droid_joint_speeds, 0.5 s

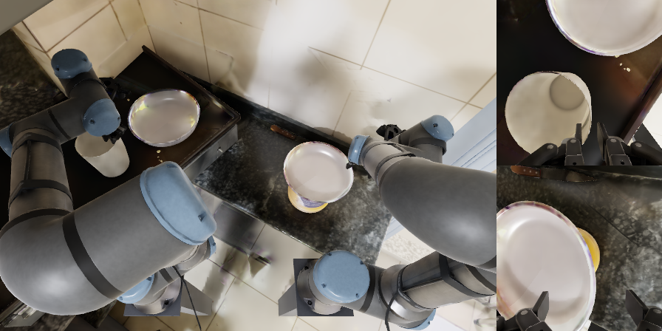R joints -108 -94 -133 -45 112 -4, 362 -406 251, 9 36 -93, -24 -90 -37, 87. L joints -55 -79 -121 -63 96 50, 405 401 397, 4 16 -99, -26 -95 -16, 22. Camera -109 -37 1134, 49 1 -87, 0 -100 -1

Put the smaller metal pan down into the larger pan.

[0.00, 0.00, 0.00, 0.00, 0.00, 0.00, 0.00, 0.00, 0.00, 0.00, 0.00, 0.00, 0.00, 0.75]
